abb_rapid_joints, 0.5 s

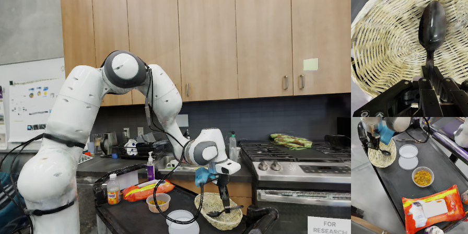R joints -27 21 -3 -127 -9 156 41, 500 -301 53, 7 -15 -99, 88 47 -1, 12. Camera -175 -549 467, 81 59 -3, 59 -81 -4
MoveAbsJ [-26.9,20.7,-3.3,-127.3,-9.4,156.4,40.8], vmax, fine, tool0;
g_MoveTo 11.6;

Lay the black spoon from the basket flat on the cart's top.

MoveAbsJ [-24.0,13.6,-0.1,-124.3,-4.0,143.0,46.9], vmax, fine, tool0;
g_MoveTo 0.0;
